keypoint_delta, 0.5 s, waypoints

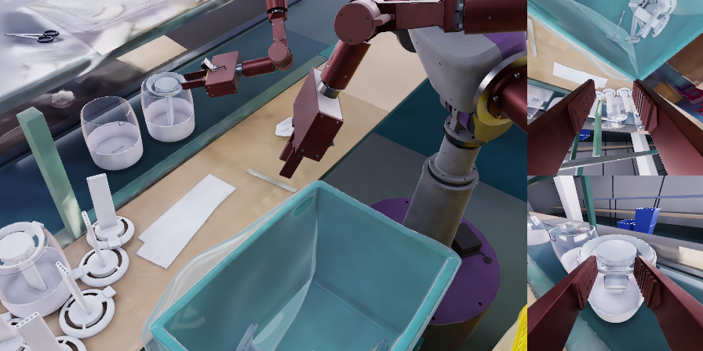R -226 769 1193, -96 26 6, 7 0 100, 39. L 44 583 632, -38 92 -9, -3 -11 -99, 39. Camera 950, 0 70 72, 100 0 0

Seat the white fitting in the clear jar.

R509494499500498506500498497 L500500500501499496501500505
